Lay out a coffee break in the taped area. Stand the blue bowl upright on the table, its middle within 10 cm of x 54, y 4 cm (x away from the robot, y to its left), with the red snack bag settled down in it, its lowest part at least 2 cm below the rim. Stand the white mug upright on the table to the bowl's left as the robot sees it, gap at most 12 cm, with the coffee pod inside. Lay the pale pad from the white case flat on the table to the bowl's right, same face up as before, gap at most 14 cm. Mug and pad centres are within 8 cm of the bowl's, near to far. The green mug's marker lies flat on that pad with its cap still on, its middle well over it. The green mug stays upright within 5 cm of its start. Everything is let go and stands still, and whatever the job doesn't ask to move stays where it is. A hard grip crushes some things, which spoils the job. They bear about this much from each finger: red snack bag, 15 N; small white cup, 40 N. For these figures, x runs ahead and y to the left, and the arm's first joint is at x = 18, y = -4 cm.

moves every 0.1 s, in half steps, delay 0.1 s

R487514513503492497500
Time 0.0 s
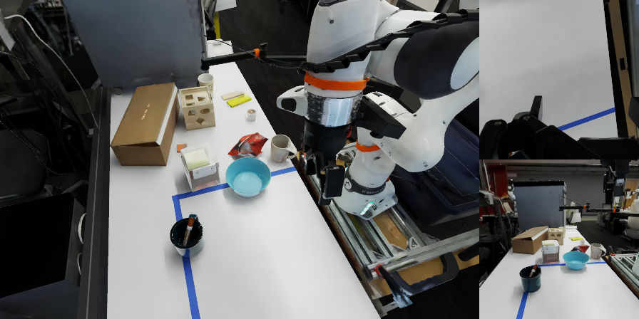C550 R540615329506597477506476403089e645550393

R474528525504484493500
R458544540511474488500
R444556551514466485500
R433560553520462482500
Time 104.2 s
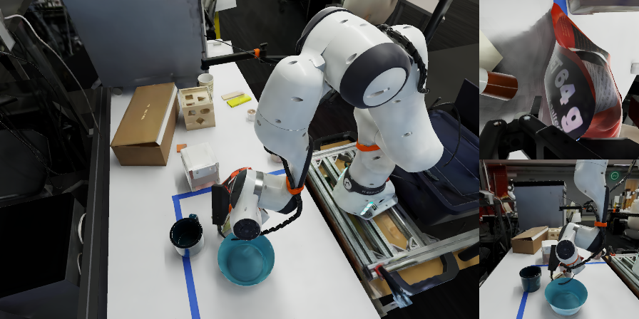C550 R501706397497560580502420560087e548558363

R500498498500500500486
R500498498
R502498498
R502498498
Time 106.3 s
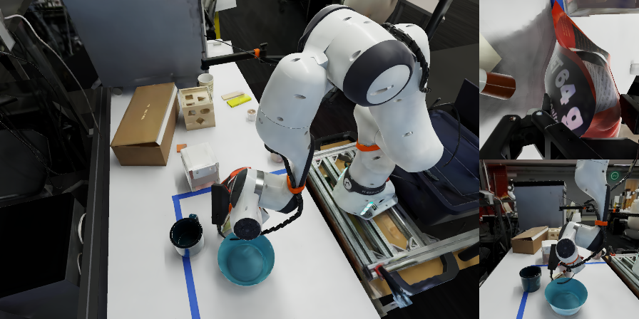C550 R501705397496560580502420560072e549557364

R505488503
R503490503
R503490503
R503490503
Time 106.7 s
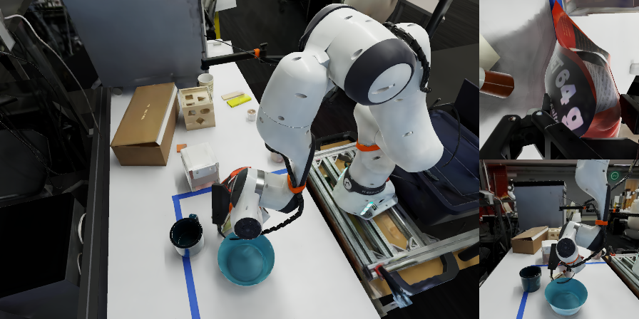C550 R501705397496560580502420560072e549556364

R503492503
R501494504
R501498504
hold
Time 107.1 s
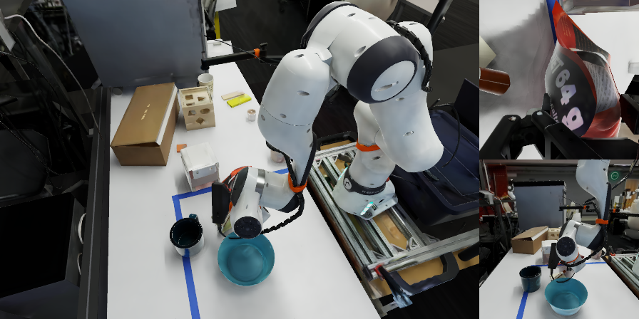C550 R502704397497560580502420560072e550555364

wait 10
R499488494
R499472487500500502500
R498454473497500503500
R497438458494498507500
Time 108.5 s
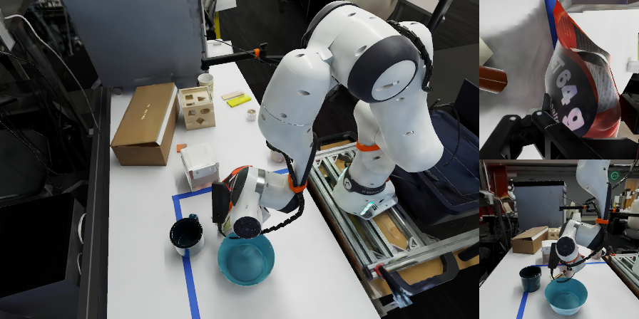C550 R502703397497560580502420560072e551555364

R499426442490498510500
R503420433489498512500
R508420426489498514500
R511422423488498516500
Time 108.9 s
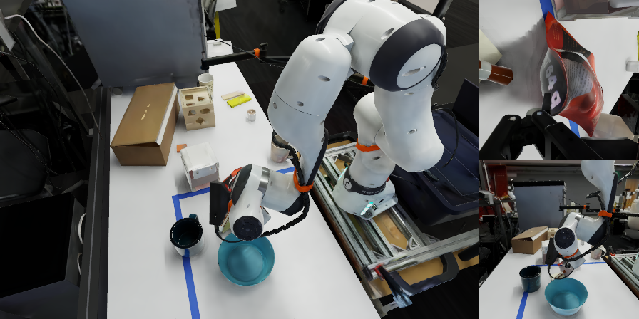C550 R501695389495563577505423563071e558550365

R512430421486498515500
R512434419486498515500
R512440419486498517500
R512444417486498517500
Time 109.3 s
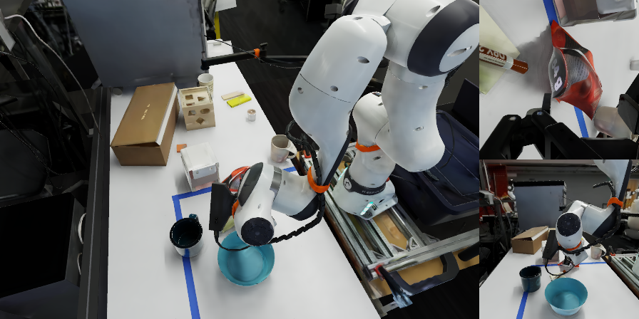C550 R501686377490568573510428568071e568544365

R513450413485498519500
R512454410484500519500
R512460408484500519500
R512466408484500519500
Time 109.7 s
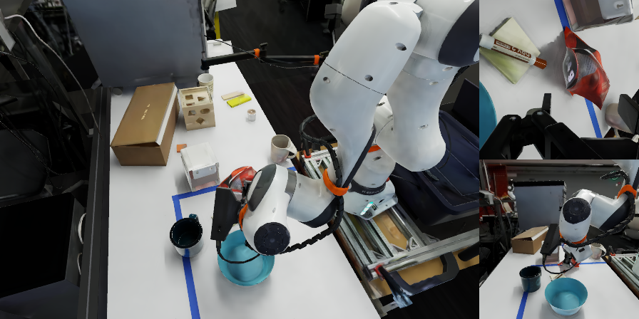C550 R502679364485572568514434574071e575541365

R511472406482500518500
R509478404482500518500
R506484399480500516500
R503490394478500516500
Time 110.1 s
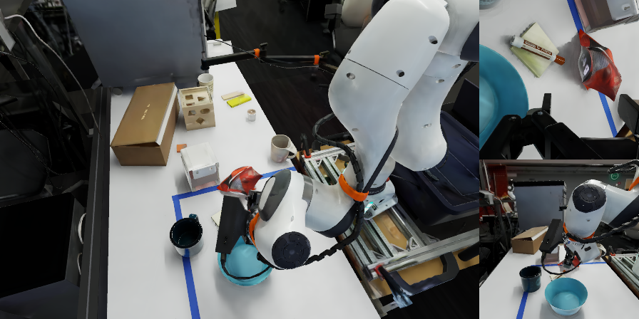C550 R504675351479575563517439578071e580540365

R500498389478500516500
R498504389479500514500
R499514387480500514500
R499524387481500512500
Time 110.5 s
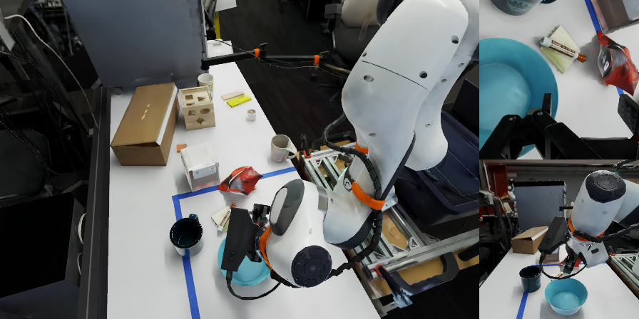C550 R506674338474578557519446582071e582540364

R498544399483500511500
R497562413486502507500
R491576439488502506500
R485578456493502505500
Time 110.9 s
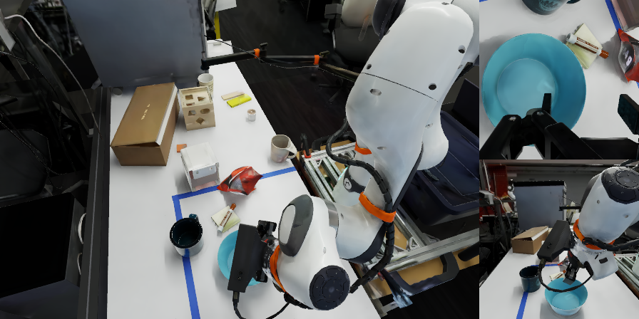C550 R508677327471580552520452585071e580541360

R480570469493500505500
R479562473495500505500
R479552475492500507500
R479546477492500507500
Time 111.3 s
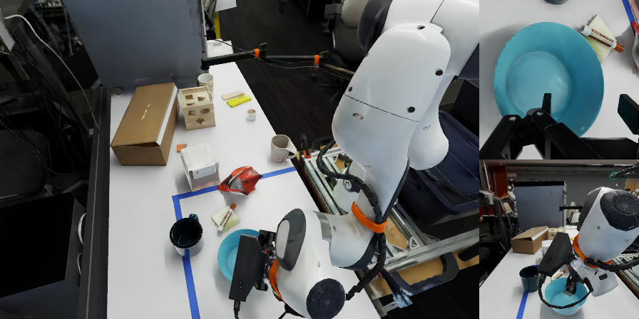C550 R508686325472580552521452585071e573544356

R478538479492500507500
R478534481494500507500
R480532479494498507500
R480534479493498505500
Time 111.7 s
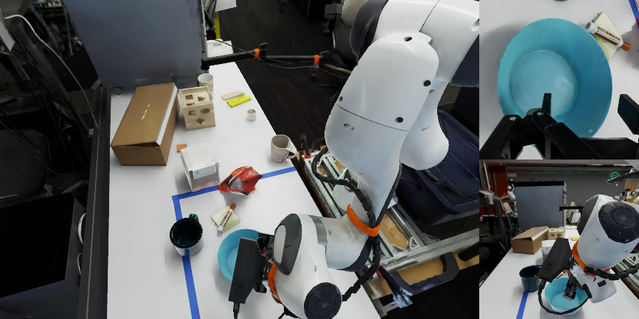C550 R508690324472580553521452585071e571546355

R482534480493498505500
R480530479493500505500
R480524479494500507500
R480520479494500507500
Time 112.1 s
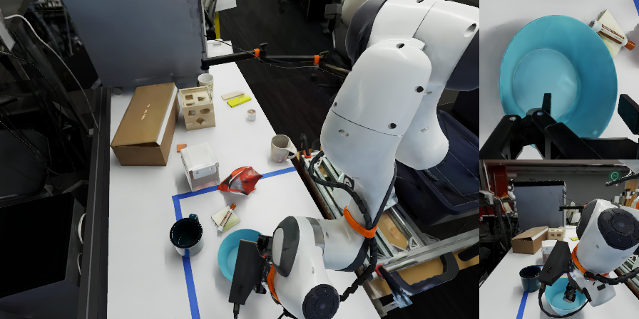C550 R508692324472580552521452585071e569547354

R482516480494498507500
R482514480494498507500
R482514480492498507517
R485512482495498505517
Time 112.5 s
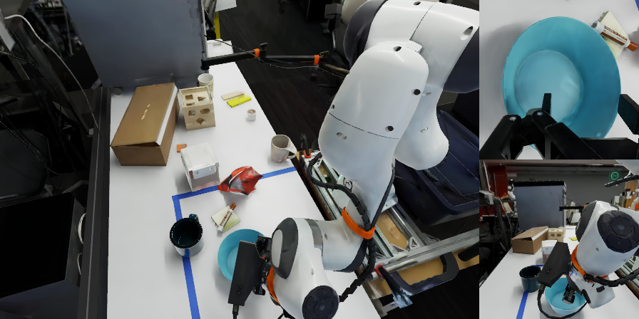C550 R507693324471580552522453585073e568548353

R490510490496500501514
R495506495498500500505
hold
hold
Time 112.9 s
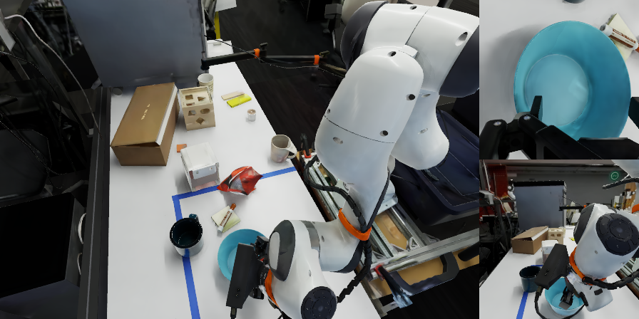C550 R506695322470581550522455586089e567549352

hold
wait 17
R499490522
R496482544503500497500
R493474570508502493500
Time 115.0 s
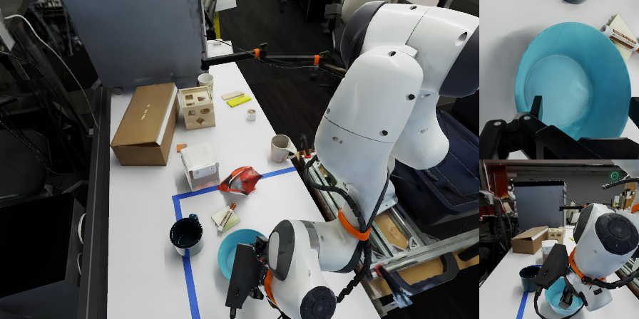C550 R505694322470581550522455586089e567548353

R491470586510502490500
R493470597513504489500
R496472602516506485500
R500476602520506484500
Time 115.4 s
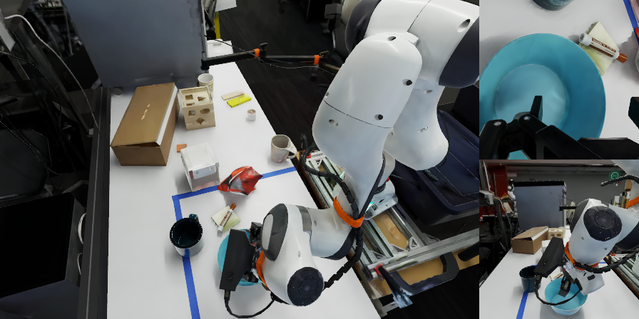C550 R502691333472580553520450585089e569546356

R502478603522506482500
R504482601523506480500
R504486601523506479500
R504492601521508478500
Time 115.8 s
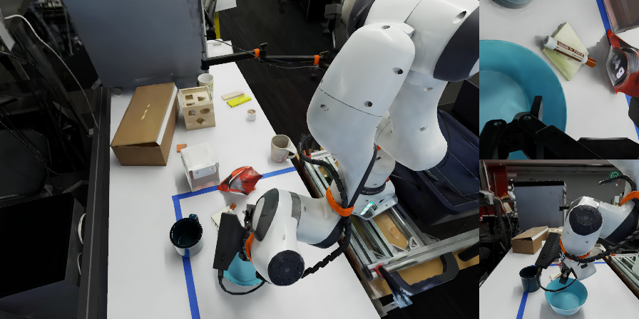C550 R501688348479576561517441579089e569545360

R504496603522508476500
R504502601522508474500
R505508599522508474500
R505518597522508474500
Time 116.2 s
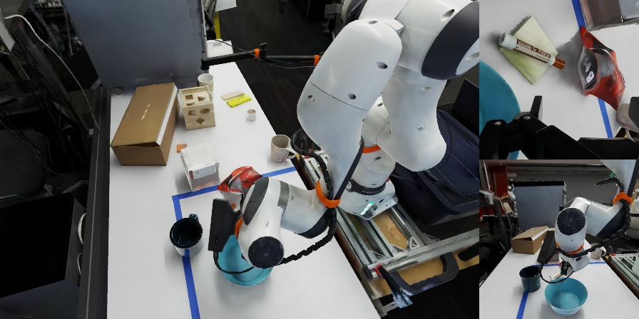C550 R500687363488571569512432572089e567545362

R504526591522508474500
R502524566517506479500
R496526556516506483500
R491524549515504487500
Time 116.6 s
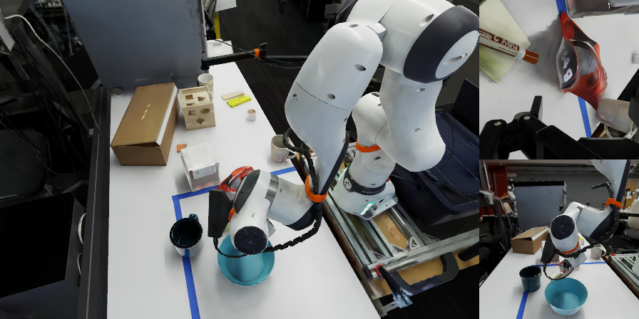C550 R502689375497567574506426567088e564547363

R490524547515504489500
R486522544515502489500
R486518534512502492500
R486516528510500494500
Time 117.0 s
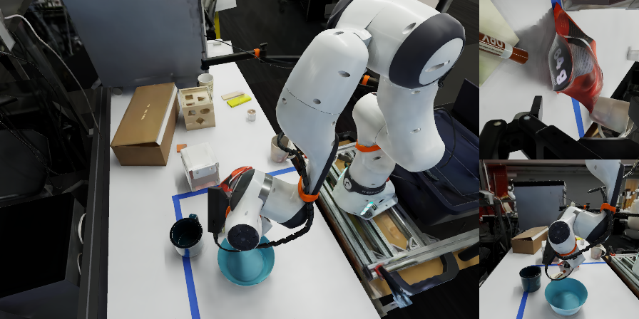C550 R503691381502564577504423564088e560549363

R487516524510500494500
R487516524510500494500
R486516526510500494500
R488516526509500496500
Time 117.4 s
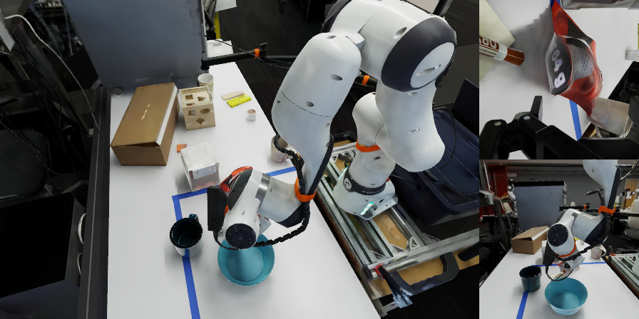C550 R503693383503563577502423563088e558550363

R488516528509500496500
R487514522509500496500
R488512516509500498500
R487510511507500497500
